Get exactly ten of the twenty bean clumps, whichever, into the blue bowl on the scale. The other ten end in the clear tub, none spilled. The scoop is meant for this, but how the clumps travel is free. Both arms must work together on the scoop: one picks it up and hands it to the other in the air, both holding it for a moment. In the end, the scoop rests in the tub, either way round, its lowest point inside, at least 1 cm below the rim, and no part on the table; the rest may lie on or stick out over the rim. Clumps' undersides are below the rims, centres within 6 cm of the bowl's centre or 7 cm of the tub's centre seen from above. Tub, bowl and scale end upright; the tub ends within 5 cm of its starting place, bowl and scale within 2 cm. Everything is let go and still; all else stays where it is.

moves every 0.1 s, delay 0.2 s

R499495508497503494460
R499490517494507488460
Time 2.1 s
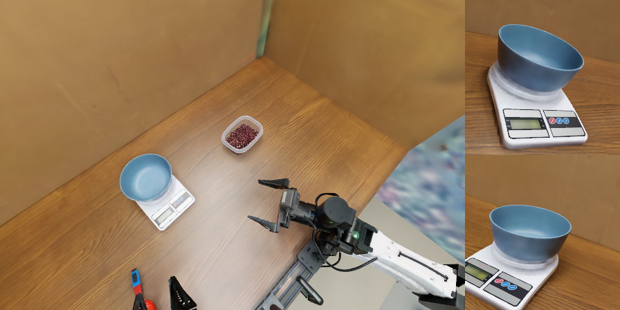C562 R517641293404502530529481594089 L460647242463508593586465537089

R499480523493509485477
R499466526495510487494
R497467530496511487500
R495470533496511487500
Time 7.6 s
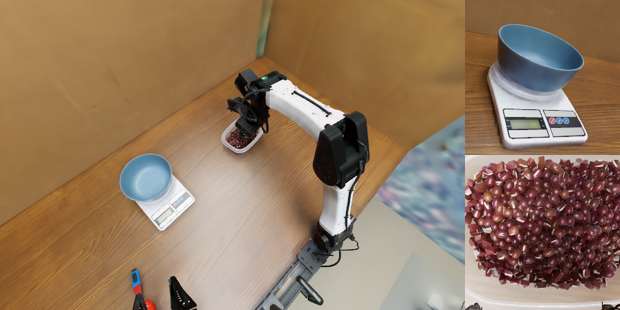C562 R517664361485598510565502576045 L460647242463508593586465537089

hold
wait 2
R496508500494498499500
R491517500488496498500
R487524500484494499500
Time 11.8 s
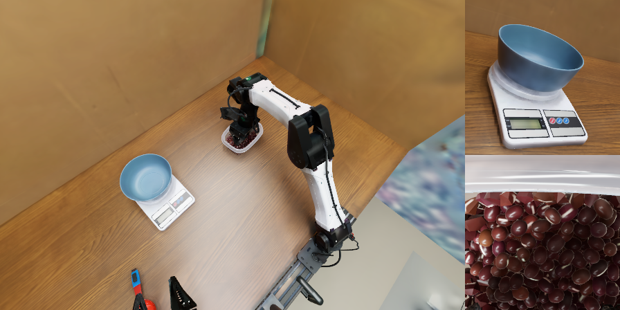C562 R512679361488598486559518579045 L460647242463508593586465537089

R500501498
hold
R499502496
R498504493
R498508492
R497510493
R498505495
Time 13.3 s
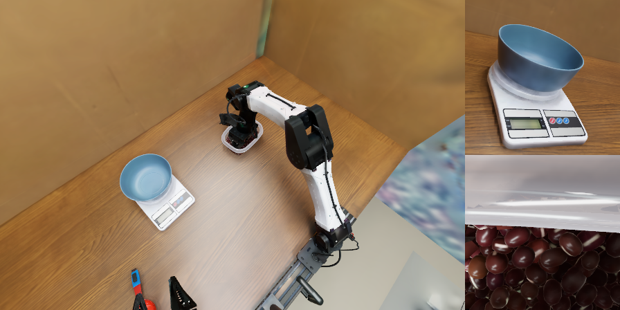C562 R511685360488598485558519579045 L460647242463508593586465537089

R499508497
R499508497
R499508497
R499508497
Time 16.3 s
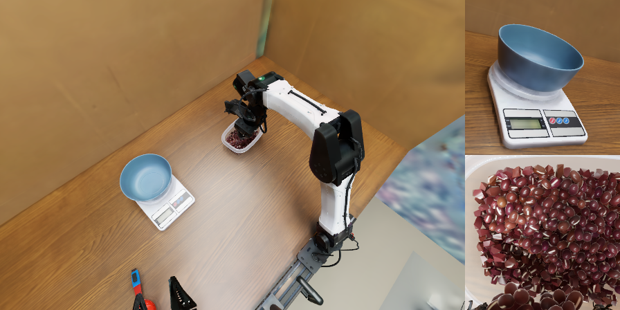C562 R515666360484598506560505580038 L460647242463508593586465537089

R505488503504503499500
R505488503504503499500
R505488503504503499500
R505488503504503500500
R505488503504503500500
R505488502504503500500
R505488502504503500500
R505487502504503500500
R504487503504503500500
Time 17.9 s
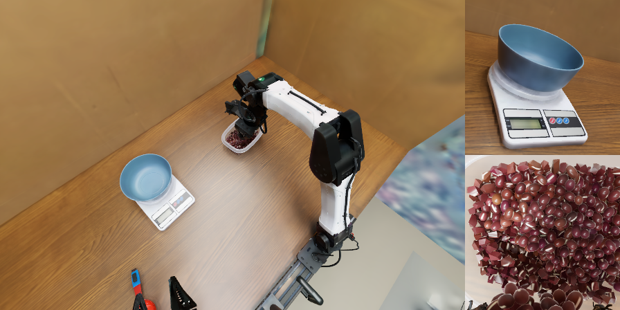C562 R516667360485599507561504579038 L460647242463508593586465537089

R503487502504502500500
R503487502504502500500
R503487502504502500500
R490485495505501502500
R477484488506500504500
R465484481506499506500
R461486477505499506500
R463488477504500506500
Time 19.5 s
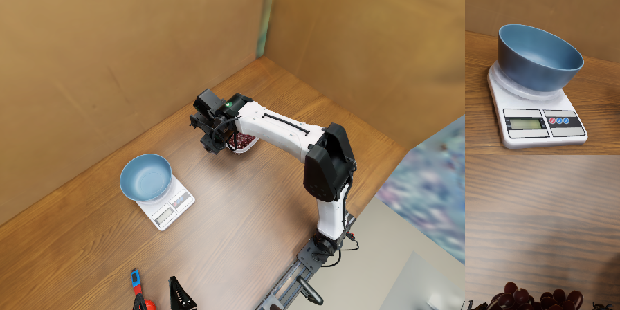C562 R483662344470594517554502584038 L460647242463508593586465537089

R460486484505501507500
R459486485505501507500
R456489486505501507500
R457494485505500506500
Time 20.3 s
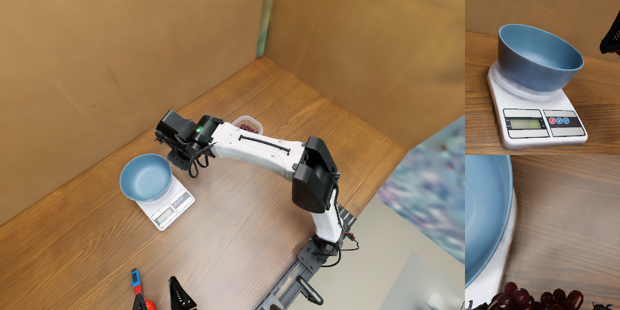C562 R459657330457588522549502587038 L460647242463508593586465537089

R456494485505501507500
R457495484505501506500
R457495484505500506500
R462508488504501506500
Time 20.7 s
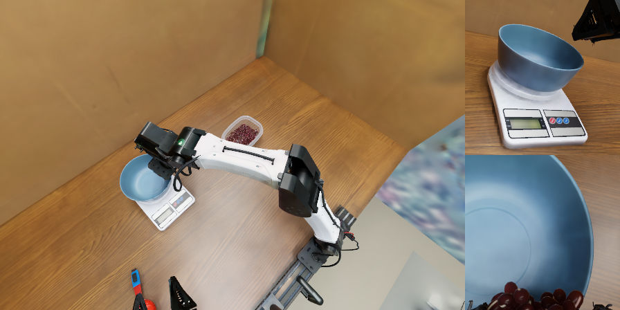C562 R444656323450583525547501588038 L460647242463508593586465537089

R467521491504501505500
R477523496503502502500
R486530500
R489530504501502499500
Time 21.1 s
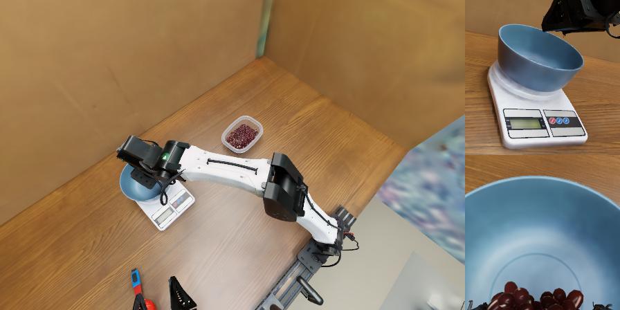C562 R433660319445579527545501589038 L460647242463508593586465537089

R492529505
R496528503500502498500
R497528504500502497500
R497527504500502497500
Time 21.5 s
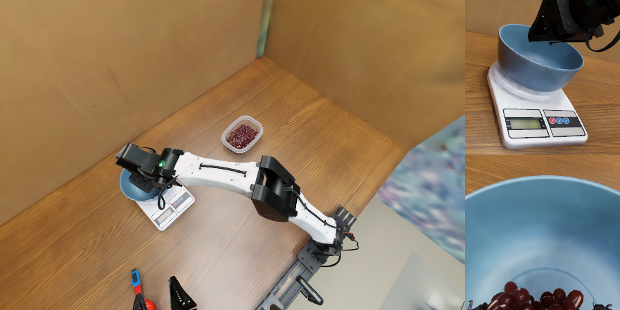C562 R430665319444578527545501589038 L460647242463508593586465537089

R496527505500502497500
R496521505
R495515506
R493510506
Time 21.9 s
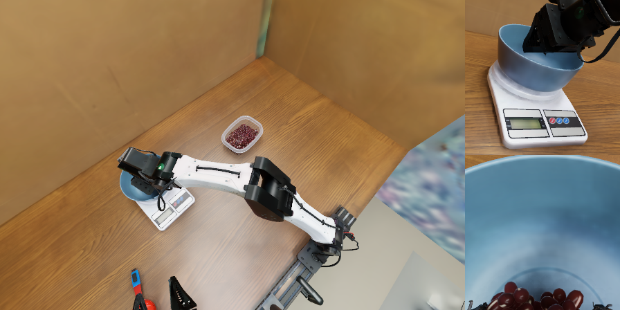C562 R429672320446580527545500589038 L460647242463508593586465537089

R491508507
R490507508
R489506508502502502500
R491504508502502502500
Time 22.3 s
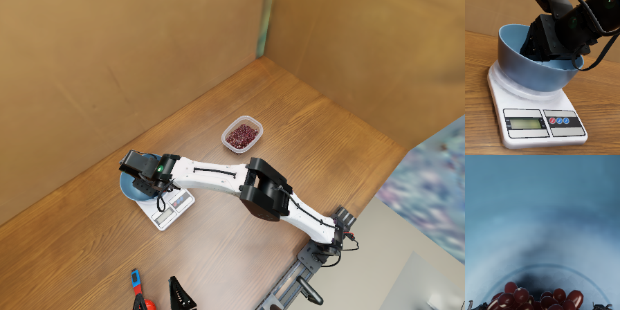C562 R429675320448581526545500589038 L460647242463508593586465537089

R493502507
R494500507
R494499507
R495499507
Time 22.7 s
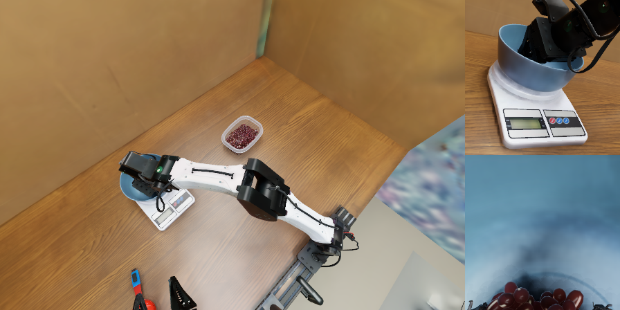C562 R428676320447581526545500589038 L460647242463508593586465537089

R495499507
R495500507
R495499507
R495500507
R495500507
R495500507
R495500507
R495500507
R496500505
R498500503
R499500502
R499499502
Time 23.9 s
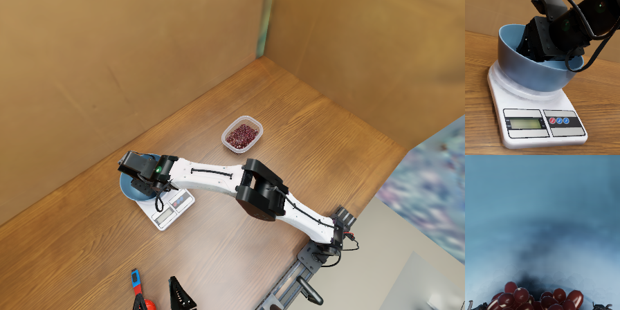C562 R427676321447580528546499589038 L460647242463508593586465537089

hold
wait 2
R499500501499500500514
R499500500499500500511
R500501499499500500505
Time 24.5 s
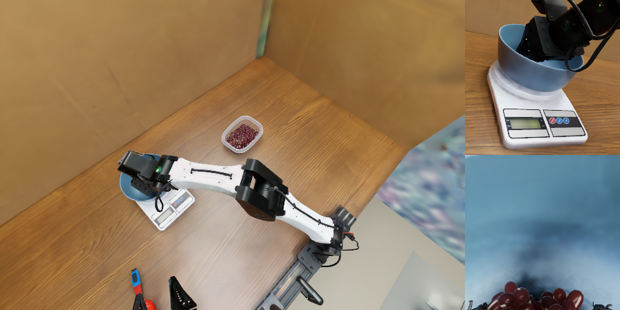C562 R426676321446579528546499589043 L460647242463508593586465537089

R501503499
R502504499
R502504499
R511484494
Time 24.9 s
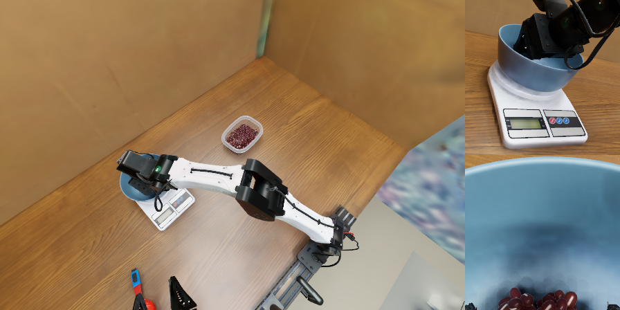C562 R426675321446579528546500589049 L460647242463508593586465537089

R519465490
R525445492500500500500
R523424497501500504500
R528433507500501503500
R535455514499501500500
R539474520498502498500
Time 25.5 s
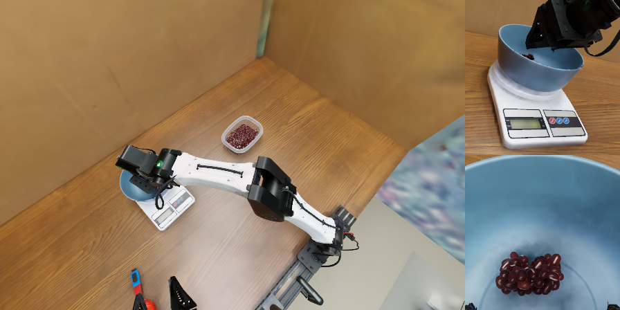C562 R433662320448581528547499589049 L460647242463508593586465537089

R545490521496501495500
R546496517495500494500
R545497514495498494500
R545494513495498495500
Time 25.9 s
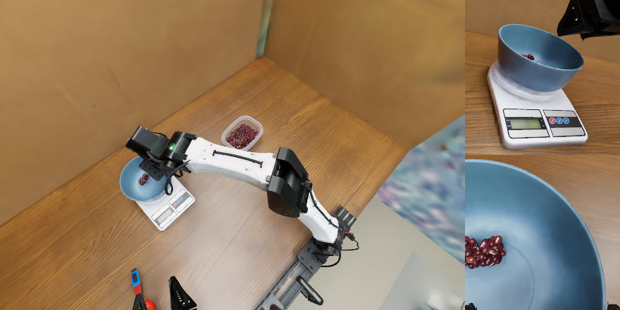C562 R443658328452582530552499586049 L460647242463508593586465537089

R545493513496498496500
R545493513496498496500
R545494513495497496500
R545495512495497496500
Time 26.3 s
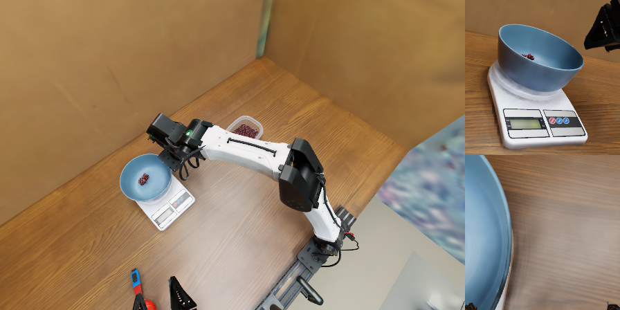C562 R456659335458587528555499584049 L460647242463508593586465537089

R544496511495497496500
R544496511495497496500
R544496511495497496500
R543496510495497496500
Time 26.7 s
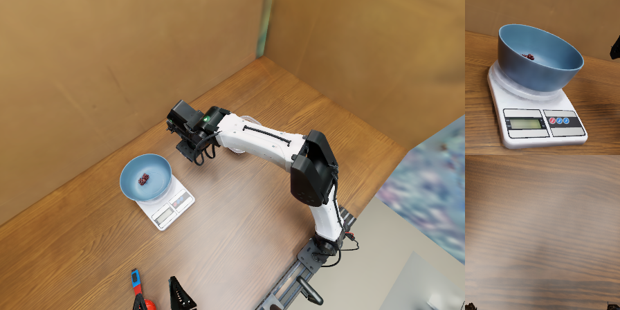C562 R469660342464590525557500582049 L460647242463508593586465537089

R543496510495497496500
R543496509495497496500
R543496509496497496500
R543496510496497496500
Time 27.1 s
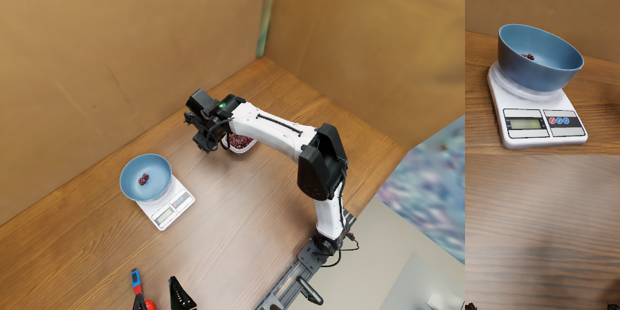C562 R482662350470593522559500581049 L460647242463508593586465537089

R542496509495497497500
R541496509495497497500
R540496510495497497500
R539496510496497497500
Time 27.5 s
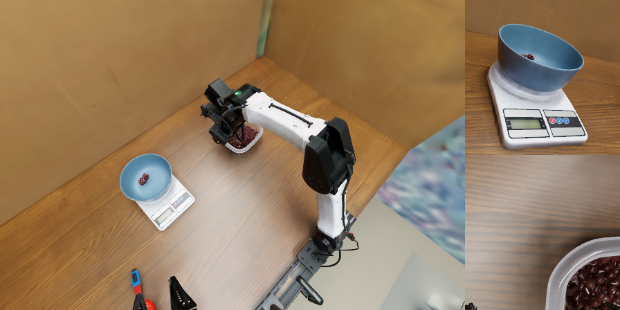C562 R496663356477595519561499579049 L460647242463508593586465537089

R535495511497497498500
R523494507498496500500
R518494505497496500500
R515494503497496500500
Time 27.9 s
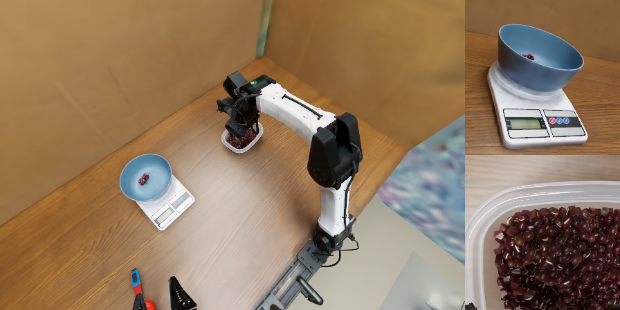C562 R510664362483597515563499578049 L460647242463508593586465537089

R515497504497497500500
R514501503497497500500
R511503501496497500500
R509503500496497500500
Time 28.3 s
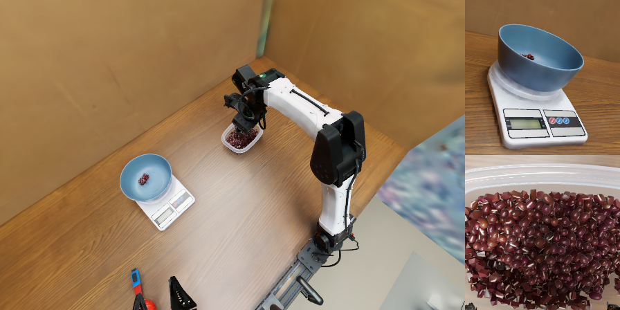C562 R515662365484598515563498578049 L460647242463508593586465537089

R508502500496497500500
R508502499496497500500
R508501499497498501500
R507501499497498501500
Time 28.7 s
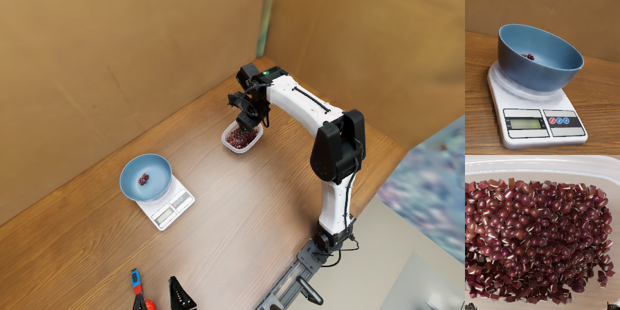C562 R518663366486598514563498578049 L460647242463508593586465537089

R505501497497498501500
R502501496497497501500
R501501495497497501500
R501501495497497501500
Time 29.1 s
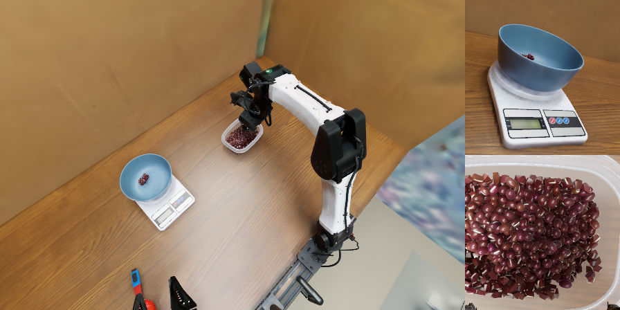C562 R520663368487598514563498578049 L460647242463508593586465537089

R501501494497498501500
R501501494497498501500
R501501494497498501500
R501501495497498501500
R501502495497498501500
R501501495497498501500
R501501495497498501500
R501501495497498501500
R501502494497498501500
R501502494497498501500
R500501495497498501500
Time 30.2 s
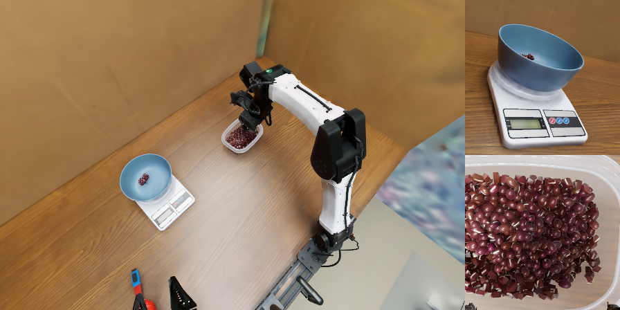C562 R520663367487598513562498578049 L460647242463508593586465537089

R500501496497498501500
R500501496498498502500
R500501497498499502500
R500501496
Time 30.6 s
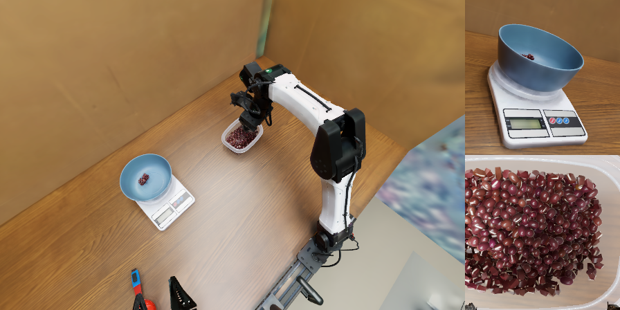C562 R520663367487598512562498578049 L460647242463508593586465537089

R500501496
R500501496
R500501496
R500501496
R500501496
R500501496
R500501497
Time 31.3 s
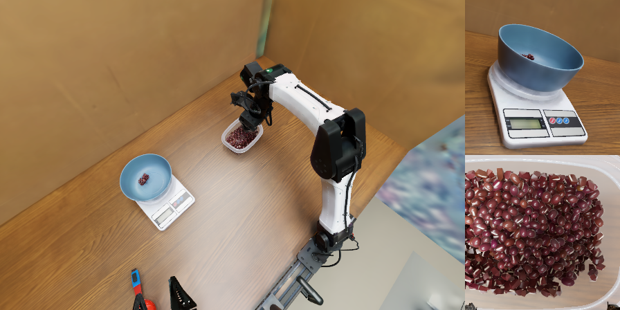C562 R520663367486598512562500578049 L460647242463508593586465537089

R501501497
R502501498
R502501498
R499505496498506498495
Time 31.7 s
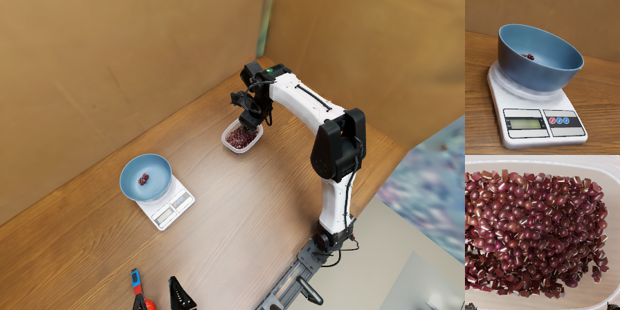C562 R520663367485598511561501579049 L460647242463508593586465537089

R497509494496513497495
R495513492494519495494
R493516492493523494494
R489515493494524494500
R488510496497525494500
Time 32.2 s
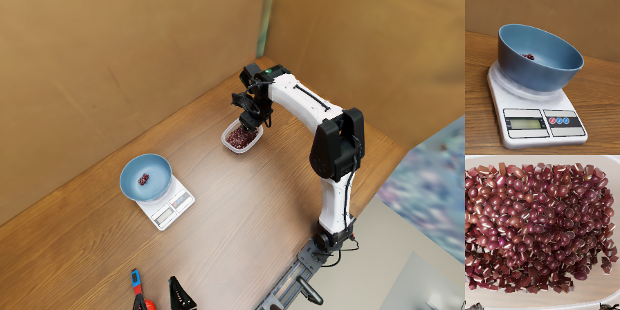C562 R520665365487599507570504572042 L460647242463508593586465537089

R489507498498525494500
R490508498498525494500
R491510499497525493500
R492511499497525493500
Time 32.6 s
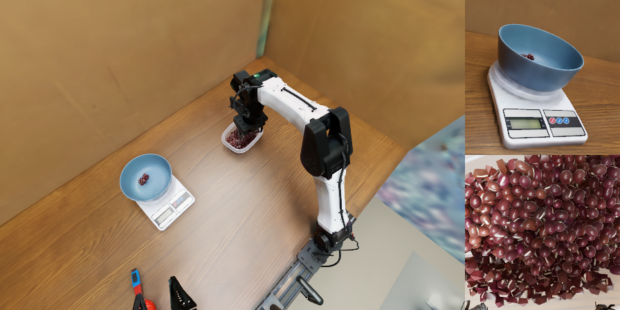C562 R517670362493600502584505555040 L460647242463508593586465537089

R493513501499520494500
R494513501501514496500
R495511501502509496500
R496510500502506496500
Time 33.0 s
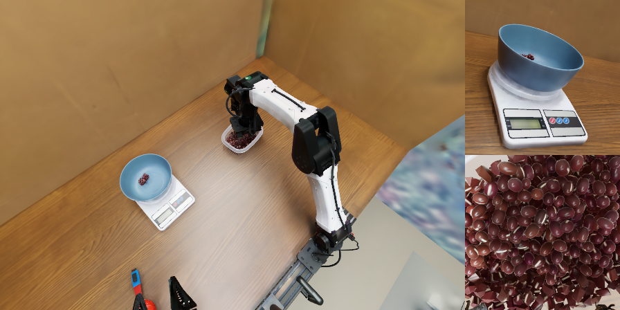C562 R515674361497600497593504536040 L460647242463508593586465537089

R497513499501505496500
R498515498501504496500
R499516497500503496500
R499516495500503495500
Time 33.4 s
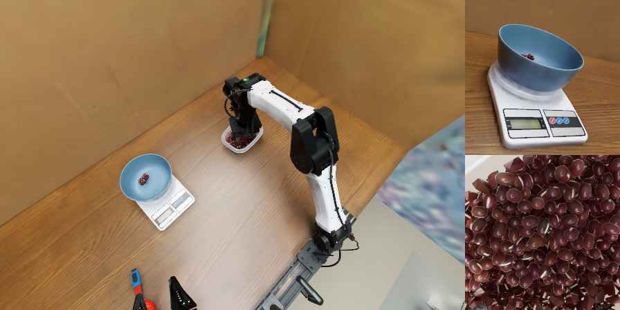C562 R514675362497600498595504530040 L460647242463508593586465537089

R499513496500502495500
R500511496500501495500
R501510497500501496500
R501509497500501496500
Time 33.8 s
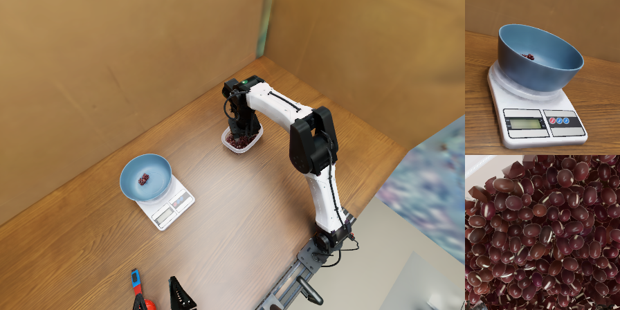C562 R513677362497600497596503528040 L460647242463508593586465537089

R501508497500501496500
R501508497500501496500
R501508497500501496500
R501508497500501496500
R501508497500501496500
R501508497500501496500
R501505498501500497500
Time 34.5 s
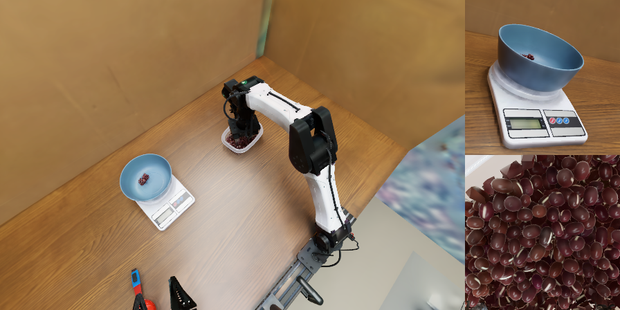C562 R513678361498600497596502527040 L460647242463508593586465537089

R501502499
hold
hold
hold
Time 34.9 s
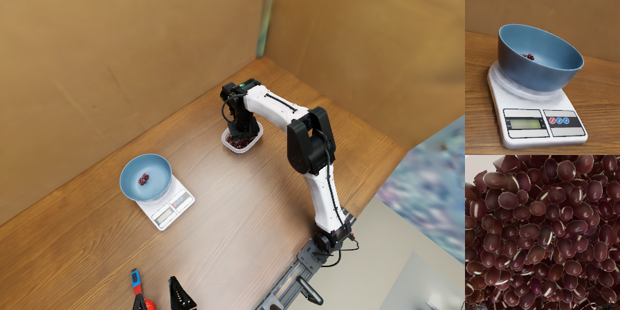C562 R514680361501600497596500527040 L460647242463508593586465537089

hold
hold
R499498501
R499498501
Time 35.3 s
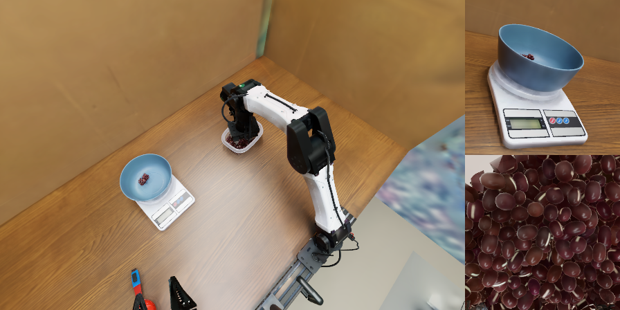C562 R514680361501600497596500527040 L460647242463508593586465537089

R499498501
R499498501
R499498501
R499498501
R499498501
R499498501
R500500502
R501501502
R501506502
R502512501
R503515499
R504516497
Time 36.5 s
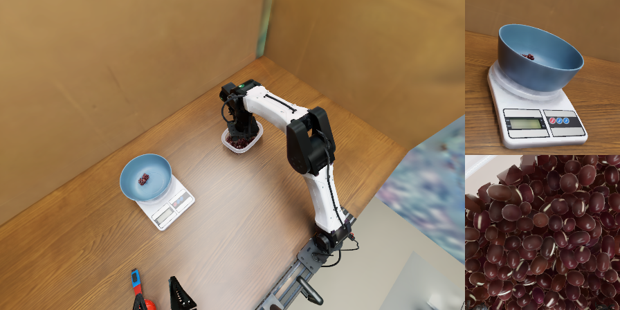C562 R513680362500600499596500527040 L460647242463508593586465537089

R504515497
R504516497
R504517498
R504517499
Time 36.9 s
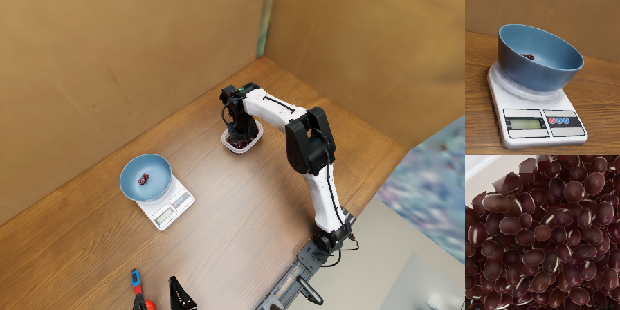C562 R513683361500600499596500528040 L460647242463508593586465537089

R505517499
R505514500
R506513500497501498500
R506512499497501498500
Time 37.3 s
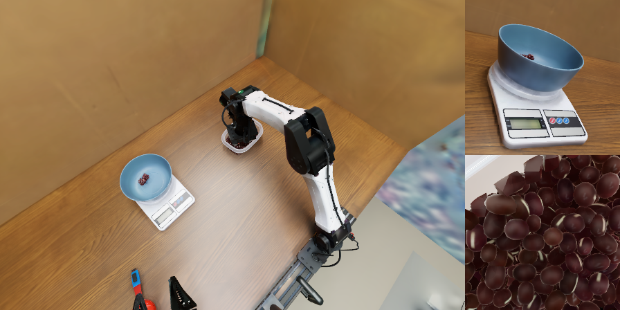C562 R512685361499600500596501528040 L460647242463508593586465537089

R505512500498501498500
R505512500498501498500
R505512500498501498500
R505512500498501498500
R505512500498501498500
R505511500498501498500
R505510499
R504510499
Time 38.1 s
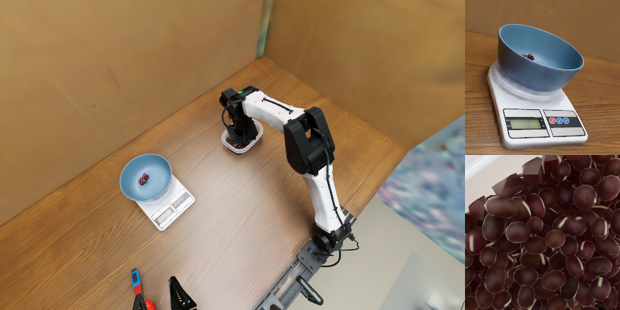C562 R512685361500600499596501528040 L460647242463508593586465537089

R504510499498500498495
R504510499498500498495
R505510499498500498494
R505510499498500498507
R505510499
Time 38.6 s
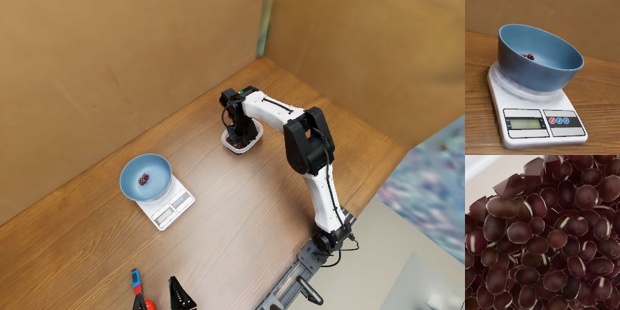C562 R512686361499600499596501528039 L460647242463508593586465537089

R503501500
R500493502
R501473502
R503453502
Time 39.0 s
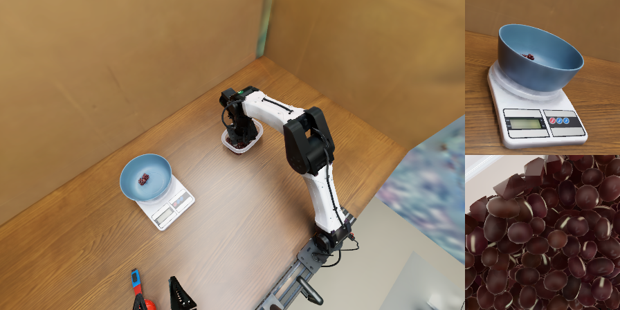C562 R512685361500600498596500528039 L460647242463508593586465537089

R502449504504495503500
R499452508508489506500
R501459505509482507500
R502458504510477509500
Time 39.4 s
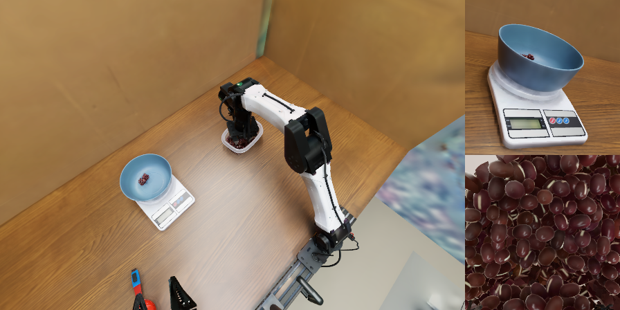C562 R513679360503600495596498529039 L460647242463508593586465537089

R504461501510474509500
R506466500509472508500
R507470499508472507500
R506471499508471508500
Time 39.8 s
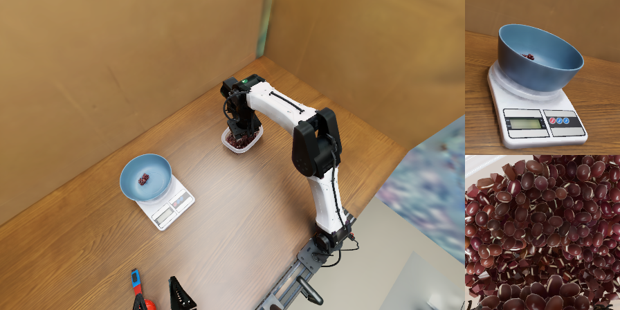C562 R514673361498600502588500547039 L460647242463508593586465537089

R505470498508471508500
R504469497508471509500
R502472497506478508500
R500476497504486507500
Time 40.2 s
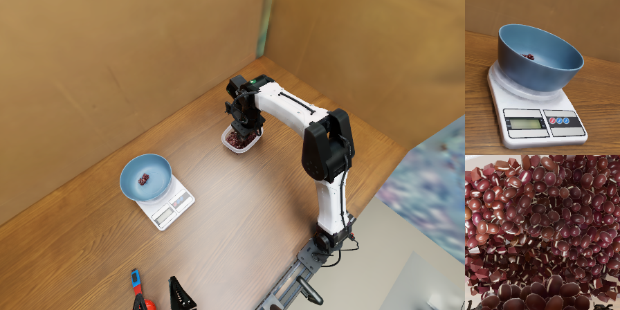C562 R516670361493599508571500571039 L460647242463508593586465537089

R499479497503492506500
R499481497503495505500
R499479498503496505500
R499478499503497506500
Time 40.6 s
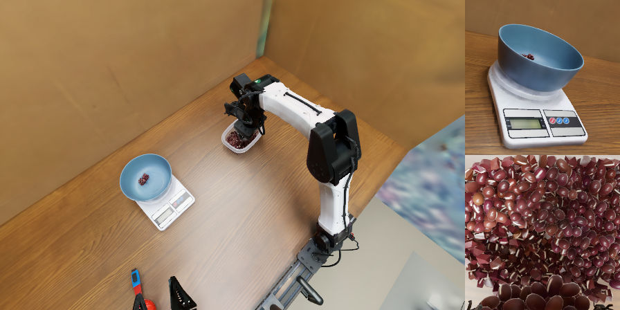C562 R516669361491599508564499577039 L460647242463508593586465537089

R499478499503497506500
R499478499503498506500
R499478498502498506500
R499478498502498506500
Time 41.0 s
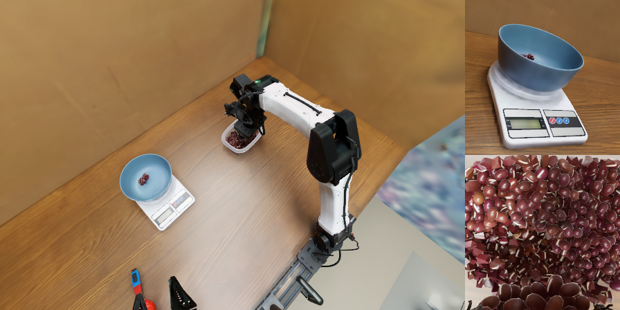C562 R516669361491599509563499578039 L460647242463508593586465537089

R499478498502498506500
R499478498502498505500
R500478498503498505500
R500481499502498505500
R500485499501499504500
R501488499501499503500
